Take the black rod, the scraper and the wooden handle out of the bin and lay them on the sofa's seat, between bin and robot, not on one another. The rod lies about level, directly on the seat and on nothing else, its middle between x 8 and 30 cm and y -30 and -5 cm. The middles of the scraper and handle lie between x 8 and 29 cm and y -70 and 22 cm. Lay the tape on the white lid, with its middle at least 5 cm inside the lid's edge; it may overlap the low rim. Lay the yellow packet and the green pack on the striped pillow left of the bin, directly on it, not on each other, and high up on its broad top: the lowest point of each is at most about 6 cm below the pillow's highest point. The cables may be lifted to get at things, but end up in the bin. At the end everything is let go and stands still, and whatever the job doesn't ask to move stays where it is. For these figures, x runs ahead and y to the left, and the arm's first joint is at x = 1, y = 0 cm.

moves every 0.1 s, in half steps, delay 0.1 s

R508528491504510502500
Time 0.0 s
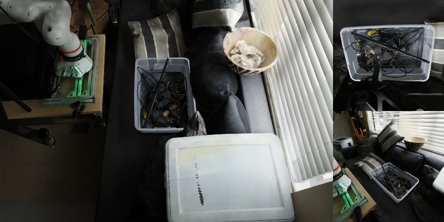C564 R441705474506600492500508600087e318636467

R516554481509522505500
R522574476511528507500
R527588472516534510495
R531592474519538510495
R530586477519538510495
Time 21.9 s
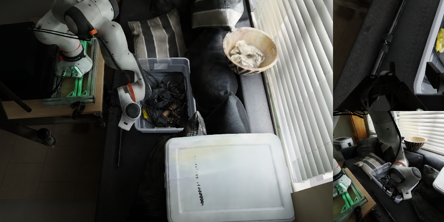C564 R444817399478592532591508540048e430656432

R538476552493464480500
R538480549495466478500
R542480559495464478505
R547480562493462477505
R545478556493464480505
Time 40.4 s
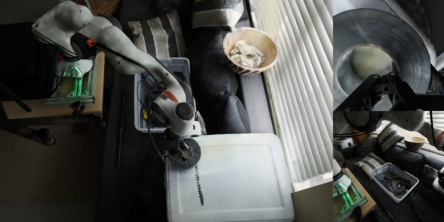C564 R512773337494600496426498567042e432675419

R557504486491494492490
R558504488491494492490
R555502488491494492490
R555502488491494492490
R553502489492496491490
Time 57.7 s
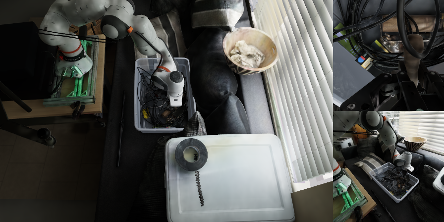C564 R511831421499600500567501574021e448677453

R403386456497500497490
R403422443497504497490
R409452435496506495490
R433474449496504495490
R442488444495504494490
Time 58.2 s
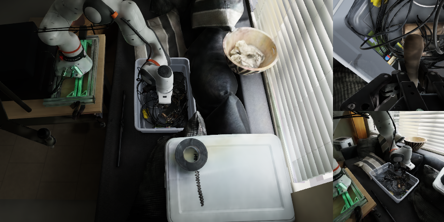C564 R496813413499600499570502571021e439658451

R448494442496504493490
R443498433496506493490
R454496442496504493490
R453494441498506491490
R453492441498506491490
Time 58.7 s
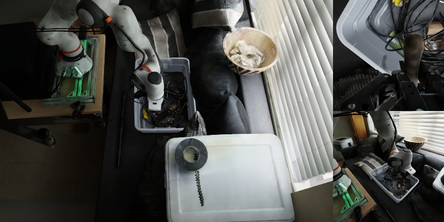C564 R485814402499600497574503567021e436656445

R449494436498508491490
R460492450498506491490
R458494447498506491490
R456494445498506491490
R450494437497508490490
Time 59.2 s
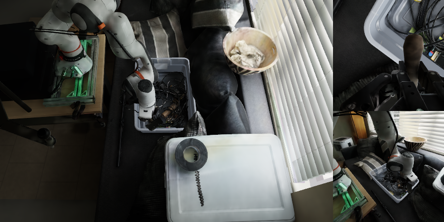C564 R475814390499600495578503562021e433656438

R459492448498506491490
R456494445498506491490
R455494441495506491490
R450494435495506491490
R461494447495506491490
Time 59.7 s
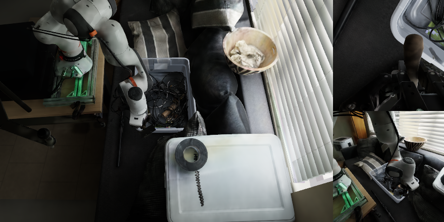C564 R465815379501600494582503557021e429656430

R458498444496506493490
R457502439496506493490
R451506432495508491490
R461506441494506492490
R462514436494506492490
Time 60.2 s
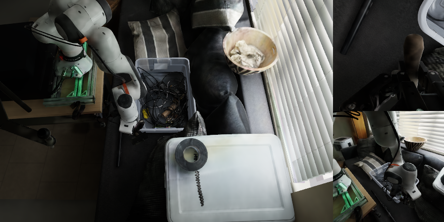C564 R455815369502600493586502552021e423656423

R462522433494506492490
R460530424494508492490
R472530432495506494490
R474538423495508494490
R477544417492508494490
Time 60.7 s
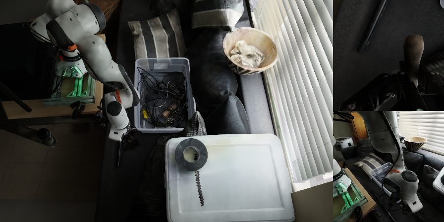C564 R444816359503600492589501546021e418658416

R475550411492508494490
R483546423492506494490
R480552420492506494490
R482556416492506494490
R478560409492508494490
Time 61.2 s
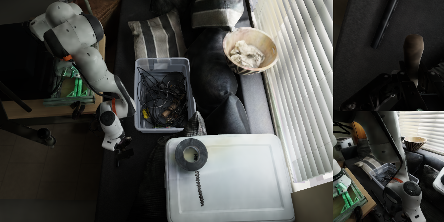C564 R437822348503599490592501540021e415664409

R486554421494506492490
R484558419494506492490
R483562418494506492490
R479566410492508494490
R485558423493506495490
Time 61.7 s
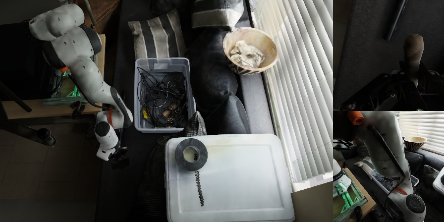C564 R432829336504599487594501534021e411673402

R484562422495506494490
R483564420495506494490
R478568411495508494490
R483560423495506494490
R484572428496506495490
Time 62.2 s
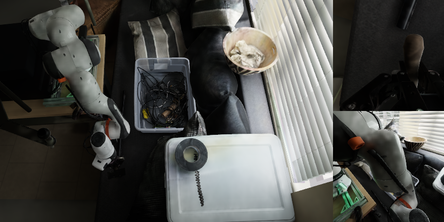C564 R427837325504599485596500528021e408683397

R486584433495504497490
R487592435495504497490
R489582444495504497490
R491580455495504497490
R497574466495502497490
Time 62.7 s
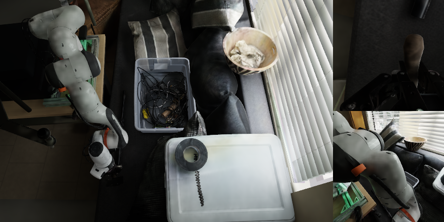C564 R423848316505599485597499525021e405696394

R501568473
R502562477
R502554480
R502546480
R500540482
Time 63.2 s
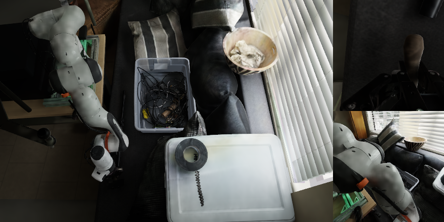C564 R423857315505599484597499525021e404706394

R499536483
R499536483
R497536484
R497532484
R496528485
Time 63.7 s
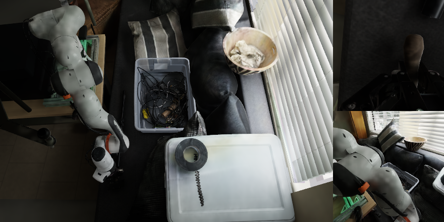C564 R424861314506599484597498526021e404711394

R496522485
R496518485
R494516487
R495516488
R494516490
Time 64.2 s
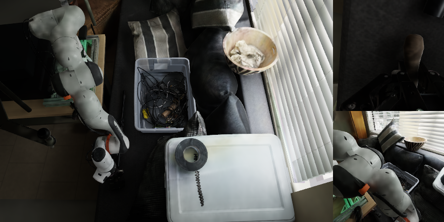C564 R424862314506598484597498525021e403713394

R496512493
R499508496
hold
hold
R502496499
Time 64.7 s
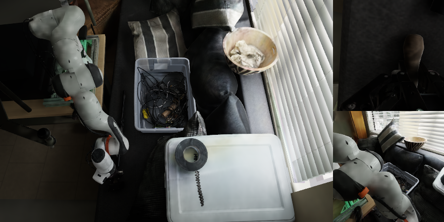C564 R423865313506598483597498525021e402716394

R501496502
R501496502
R500496503
R500496503
R500496503
R500496503
R500496503
R500496503500500500529
R500496503500500500529
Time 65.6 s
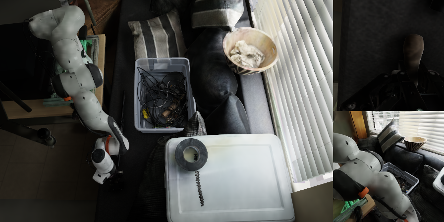C564 R423864312506598483597498525021e402716394

R500496503500500500529
R501498504501500502520
R500500506501500502507
R498500507
R498500507
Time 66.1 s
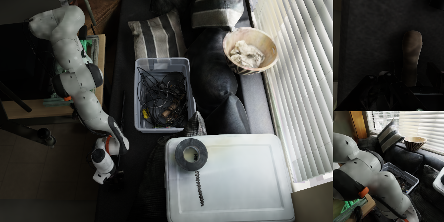C564 R423864312507598482597498525050e403716394

R495500507
R497500505
R497500503
hold
hold
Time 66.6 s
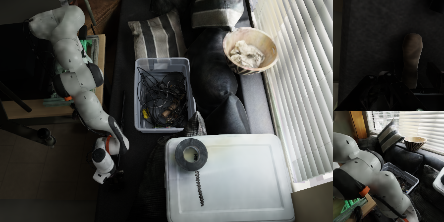C564 R423864312506598482597499525050e403715394

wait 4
R501452502
R503404503
R513370525502506499500
R525350552503512500500
R542362590504518499500
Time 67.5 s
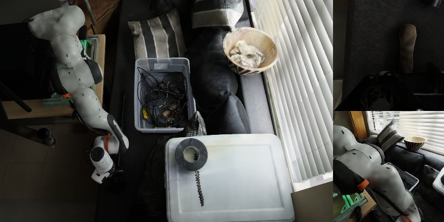C564 R424854312506598482597498523050e405705394

R554380620506524500500
R556398635504526502500
R555408637504526502500
R553410631503526503500
R555408624503526503500
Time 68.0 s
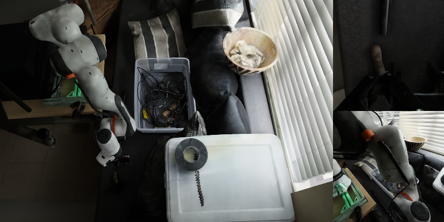C564 R434835330505599486600496508050e414681401

R549418605501524502500
R548428591500520500500
R543440579502518499500
R528458552502512499500
R531464550502512499500
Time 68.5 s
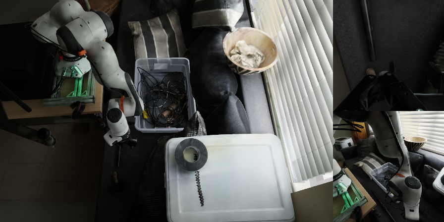C564 R445821352501599488600497490050e424664417

R539468553502512499500
R550468563502514499500
R548472551502510499500
R554476554502510499500
R556480557502512499500
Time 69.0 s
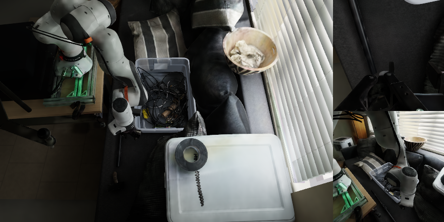C564 R450816364500600490598498480050e428658426

R560482562502514499500
R551484548502510499500
R557488552502510499500
R559492555502512499500
R564496561500514497500
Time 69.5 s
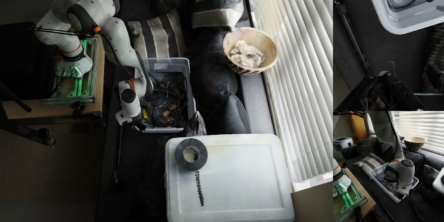C564 R458814376499600492595499470050e432656436

R556496547500508497500
R558500550500508497500
R559502552502510499500
R567504558502512499500
R560504544500508497500
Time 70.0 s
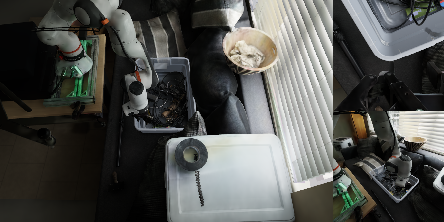C564 R467814389499600494592499461050e436656444

R566506547500508497505
R568510550500510497505
R575514555502512499505
R569512541499508498500
R574516542499508498500
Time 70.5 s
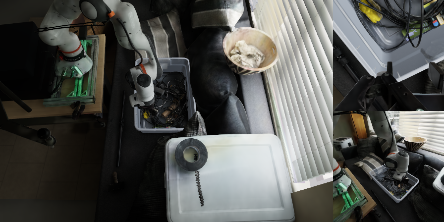C564 R474814401498600497588500452055e438656453

R579520544500510497500
R585524551500512497500
R575526536499508498500
R578530539499510498500
R580534542499510498500
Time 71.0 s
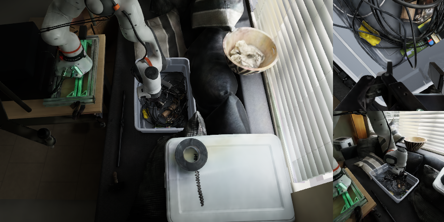C564 R483814413498600499583501444055e440656461

R587536550499512498500
R578532537499508498500
R574550535497508497500
R572566533499508498500
R575580536499510498500
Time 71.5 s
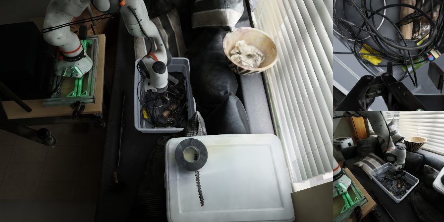C564 R491817424498600500577502436055e442660467

R566574526
R558590519
R547604510
R544614505
R543602498499496496500
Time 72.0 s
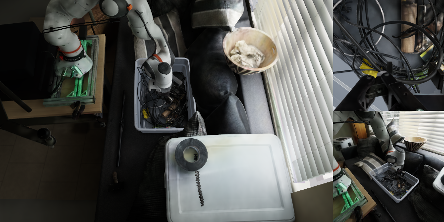C564 R496825429497600500573503432055e446668470

R542598494499496493500
R540588492499496493500
R539580493499496493500
R537572495499496493500
R537564498501496492500
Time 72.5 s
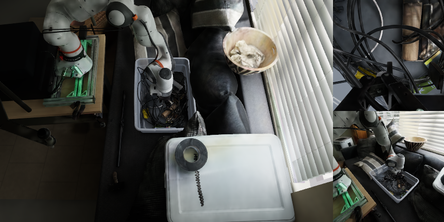C564 R496839430496600500573503432055e450680469

R536558499501496492500
R536552499502496493500
R534550497502496493500
R533548496500496494500
R531550497500496494500
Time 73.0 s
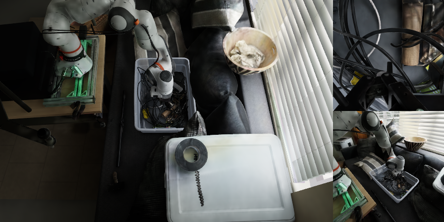C564 R497844429496600500573503432055e451685468

R531546500500496494500
R530540501500496494500
R530536501502496493500
R528532500502496493500
R528530500502496493500
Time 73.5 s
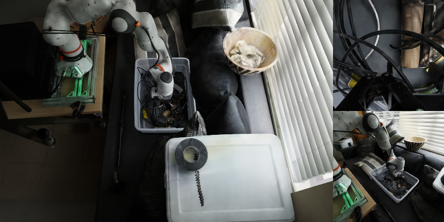C564 R497847429496600499574503432055e451687468

R528528500502496493500
R527526498500496494500
R524518498500494494500
R519510497499494496500
R513500500
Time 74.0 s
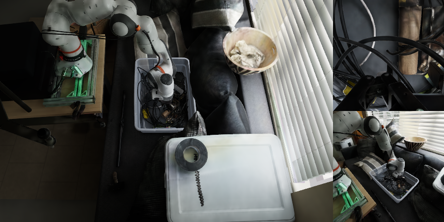C564 R500851429498600500574501432055e452691466

R506494500
R501492502
R497492503
R496492501
R494494502
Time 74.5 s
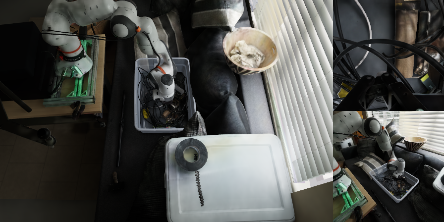C564 R501851429500600500575500434055e452692465

R494494502
R494494502
R494494502
R494494502
R494494502
R495512504
R498530504501498502500
R498546504
R498560501
R502556496
R509558492
R514558491
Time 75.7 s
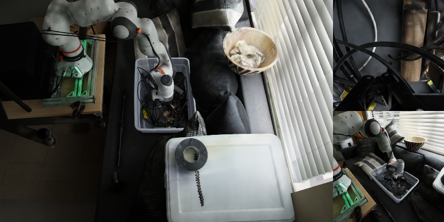C564 R499854431498600501575502434055e452694466

R516556491
R516548491
R516546491
R514544491
R514544491
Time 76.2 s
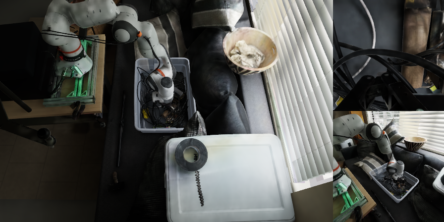C564 R500859430498600500576502435055e452699465

R512546493
R512548493
R510542494
R510538494
R509532492
